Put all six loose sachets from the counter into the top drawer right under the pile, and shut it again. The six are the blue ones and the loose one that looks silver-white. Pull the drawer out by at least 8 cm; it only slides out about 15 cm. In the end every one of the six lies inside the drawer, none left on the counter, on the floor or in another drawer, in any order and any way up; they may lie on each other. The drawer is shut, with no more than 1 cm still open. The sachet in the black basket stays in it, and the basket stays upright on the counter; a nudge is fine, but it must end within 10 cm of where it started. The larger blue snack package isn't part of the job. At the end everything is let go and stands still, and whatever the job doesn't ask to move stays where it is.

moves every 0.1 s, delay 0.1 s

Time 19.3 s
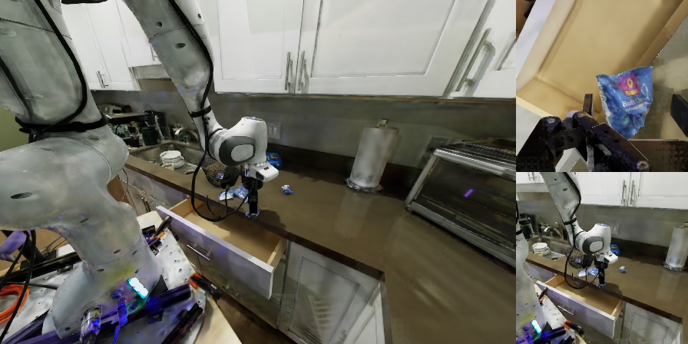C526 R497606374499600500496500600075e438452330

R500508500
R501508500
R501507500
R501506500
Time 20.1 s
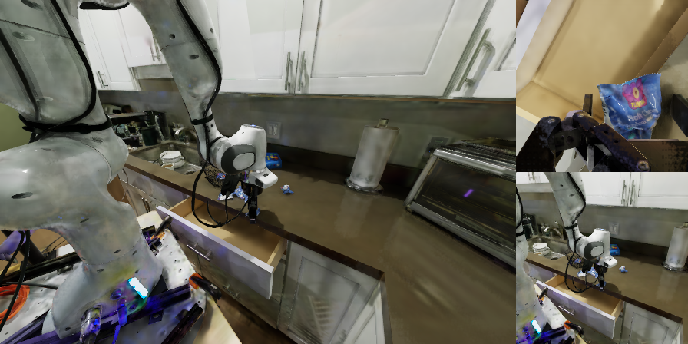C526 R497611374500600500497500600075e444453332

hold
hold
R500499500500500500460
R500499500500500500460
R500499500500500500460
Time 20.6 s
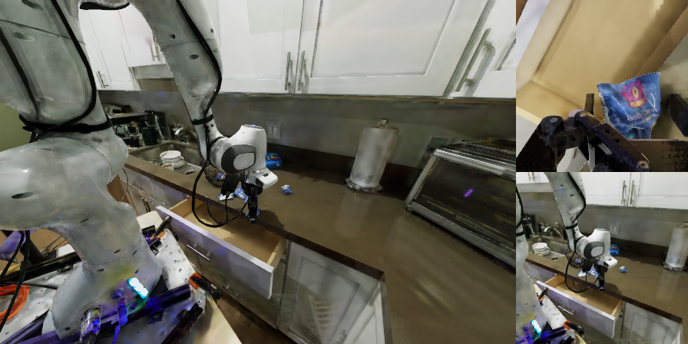C526 R497611374500600500496500600067e444453332

R500500500500500500460
R499500499500500500460
R499501499499500501460
R499501499500500501460
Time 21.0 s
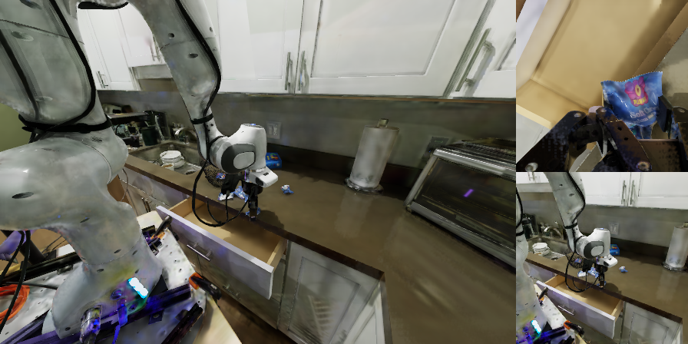C526 R498610374500600501496499600043e443453331

R499501499500500500460
hold
hold
hold
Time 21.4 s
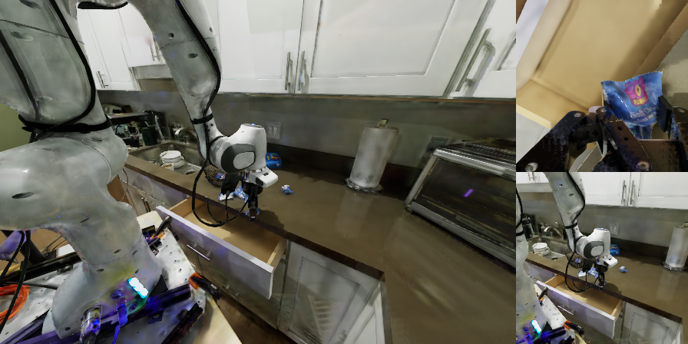C526 R498610374500600501496499600043e443453331

hold
R498486496500496500490
R497472493500492500490
R496470490500487500490
R494481490500483500490
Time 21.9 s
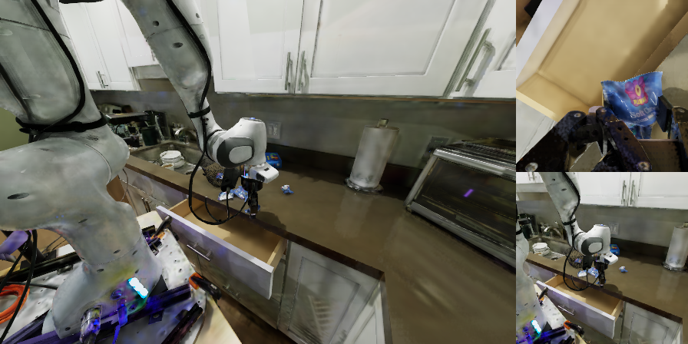C526 R497603372500600500488500599043e436451330

R495495490500482501490
R498497491500482500490
R498497493500482500490
R497499494501481500490
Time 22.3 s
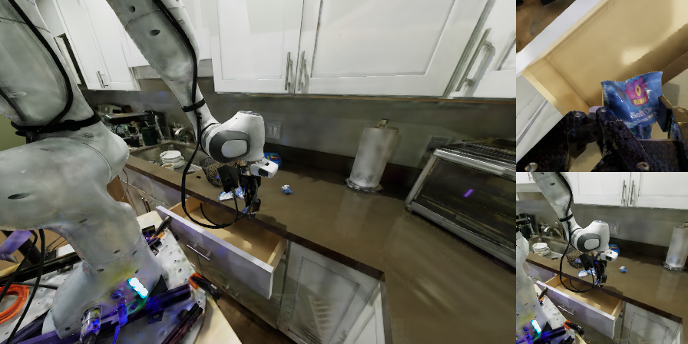C526 R495601368499600499462500592043e429449328

R498500494501481500490
R499500494501482499490
R498501494500482499490
R498501494500482499490
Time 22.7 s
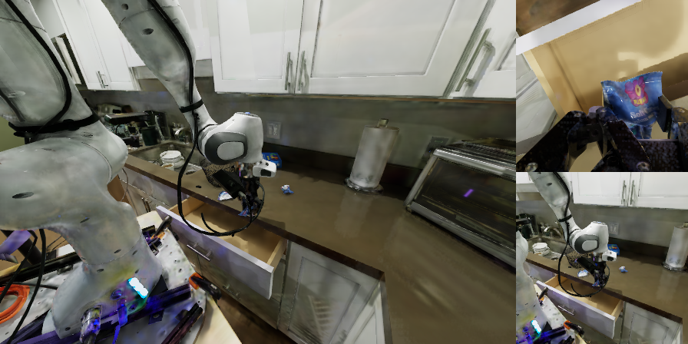C526 R494601365499600500437500578043e428449327

R499506494500482499490
R501509493501482500490
R502519493501485500490
R504525495501488500490
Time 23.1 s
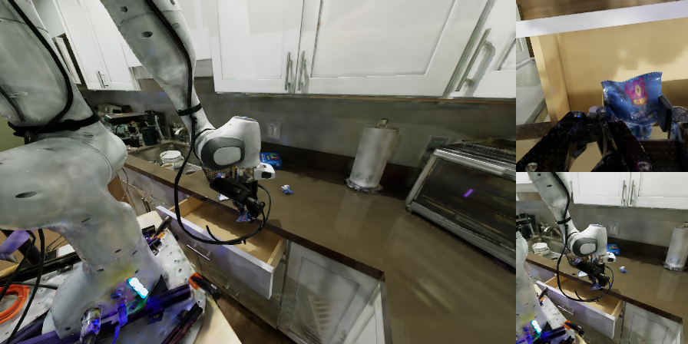C526 R493604362499600500419499559043e431450327

R504532497500492499490
R506533497500496499490
R508534498
R508534499
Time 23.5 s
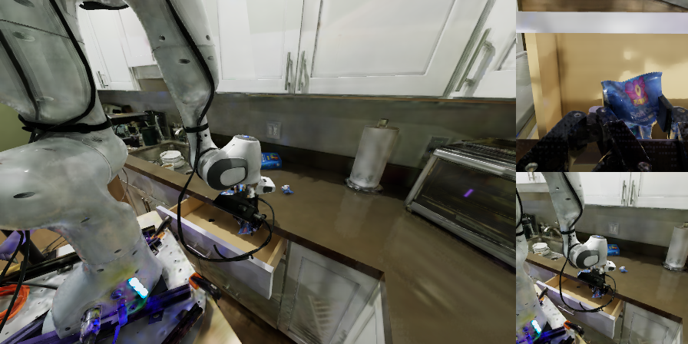C526 R493617360499600500414499551043e447455331

R507534501
R507533501
R507533500
R506530500
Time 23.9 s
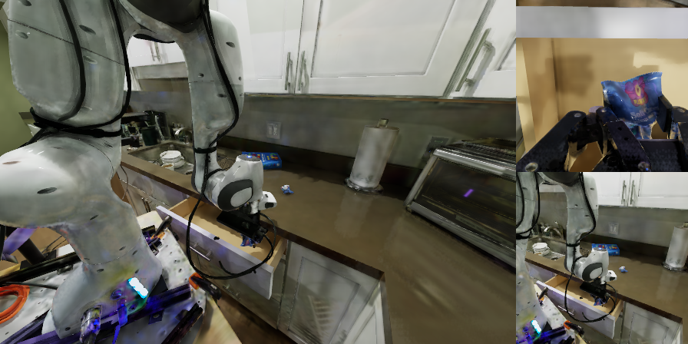C526 R495632359499600500414499550043e462464338

R504520501
R504515502
R504514501
R503516502
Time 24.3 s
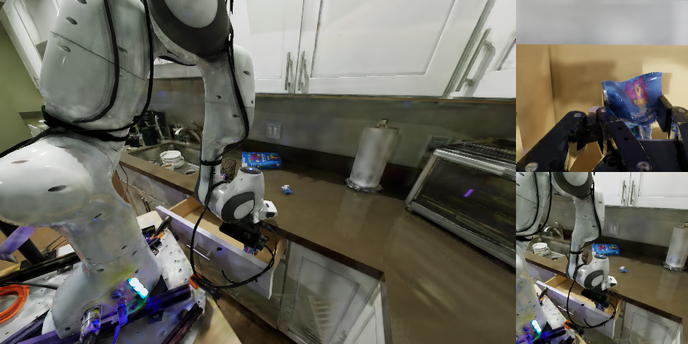C526 R496640359499600499414500550043e469472344

R502514503
R502506502
R502505501
R502506502
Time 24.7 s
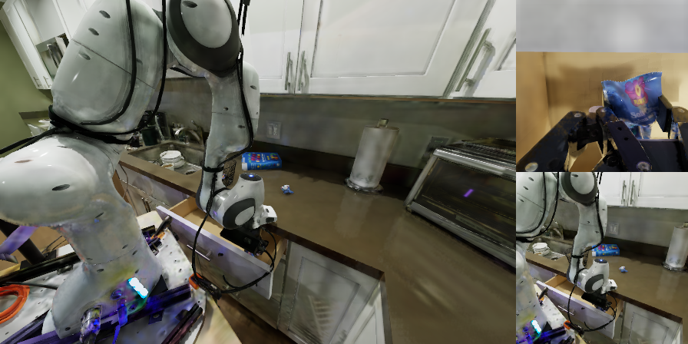C526 R496645359499600499414500550043e473477347

R502508503
R502507503
R502505502
R502503501
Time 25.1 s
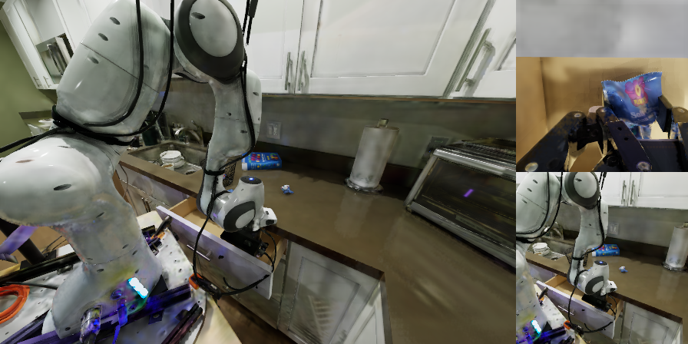C526 R496648359499600499414500550043e474479348

R502503502
R502502502
R502501502
R501500502
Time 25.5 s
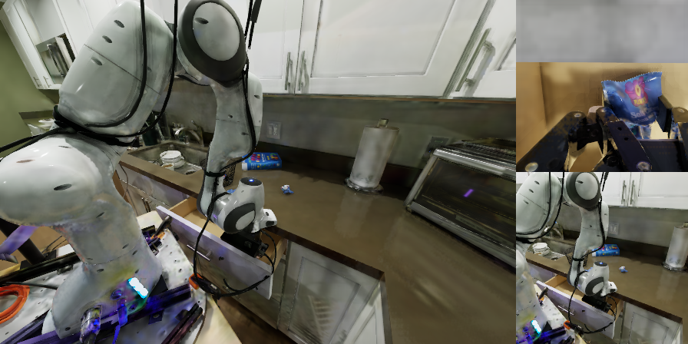C526 R496649359499600499414500550043e475481349

R501499502
R501499502
hold
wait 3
R499489501500500500540
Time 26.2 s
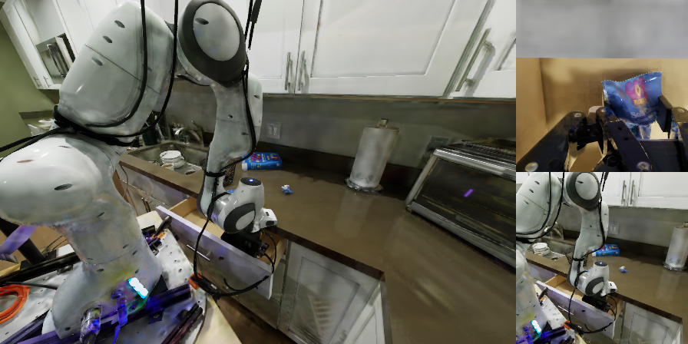C526 R497649359500600500414500550043e474480349

R497479502500500500540
R488461506500500500540
R481450509500500501537
R477444510500500501528
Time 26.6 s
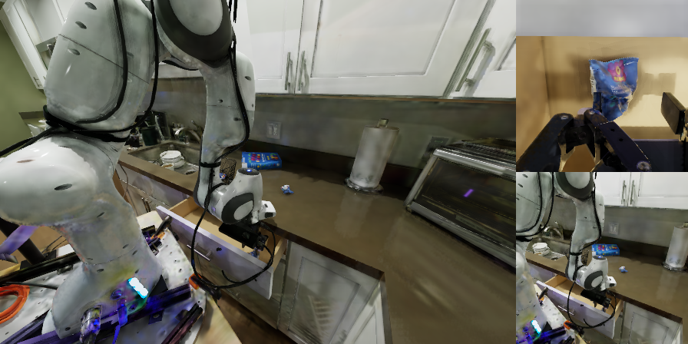C526 R494638361500600500414500550065e466471344

R480444509500500501519
R480448508500500500510
R480449509
R480455512
